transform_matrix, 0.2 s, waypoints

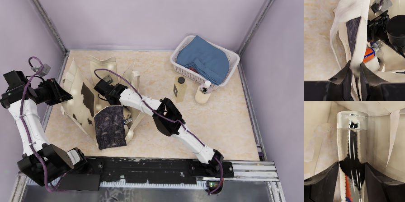R 351 158 44, 57 15 -81, 50 -84 19, 47. L 253 339 252, 67 -38 -64, -3 -87 49, 12. Camera -159 -41 965, 48 2 -88, 2 -100 -1
right matrix: 0.653 0.502 0.567 0.351 0.517 -0.843 0.150 0.158 0.553 0.195 -0.810 0.044; gripper: 0.047
left matrix: 0.744 -0.025 0.668 0.253 0.309 -0.874 -0.376 0.339 0.593 0.486 -0.642 0.252; gripper: 0.012

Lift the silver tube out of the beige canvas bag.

right matrix: 0.618 0.635 0.464 0.338 0.554 -0.770 0.315 0.175 0.558 0.062 -0.828 0.085; gripper: 0.001
left matrix: 0.751 -0.033 0.659 0.254 0.296 -0.875 -0.382 0.339 0.590 0.482 -0.648 0.252; gripper: 0.000
